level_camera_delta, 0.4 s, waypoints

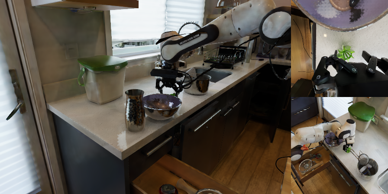R 132 370 951, 6 100 3, -87 4 50, 88. Camera 403, 0 36 93, 100 0 0

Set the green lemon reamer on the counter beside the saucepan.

R496460498499500501501
